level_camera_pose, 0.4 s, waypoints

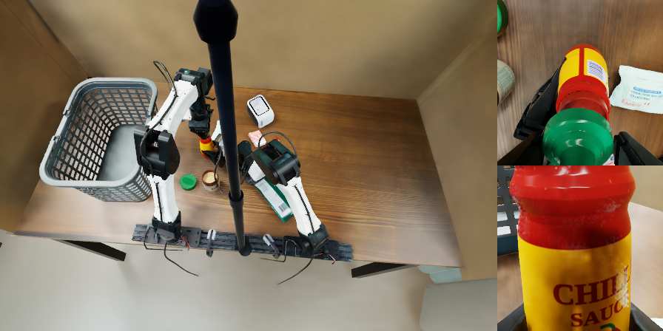R -154 924 574, -89 6 45, 45 1 89, 51. L -155 806 572, 0 100 -1, 5 1 100, 42. Camera 988, 1 88 47, 100 -2 0
R462731393411506545545501589051 L461702393500600499505501600042

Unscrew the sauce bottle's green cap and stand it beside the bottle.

R462731393411507545545501589041 L461701394500600499503501600029
